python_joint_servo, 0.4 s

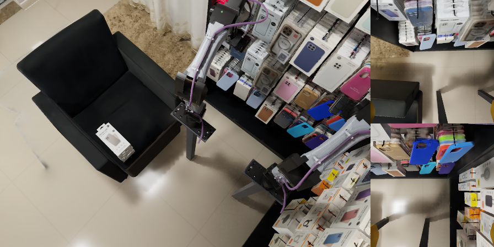R joints -13 78 98 -83 -5 -12, 279 -258 613, 47 -1 -88, 1 -100 2, 93. L joints 12 78 97 -83 6 12, 276 252 604, 45 0 -89, -1 -100 0, 93. Camera -346 -40 1473, 26 22 -94, 65 -76 0
right.servo_j([-0.227, 1.354, 1.709, -1.445, -0.091, -0.215])
right.gripper.move(0.093)
left.servo_j([0.214, 1.359, 1.686, -1.449, 0.100, 0.202])
left.gripper.move(0.093)

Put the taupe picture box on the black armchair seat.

left.servo_j([0.431, 1.334, 1.626, -1.413, 0.131, 0.260])
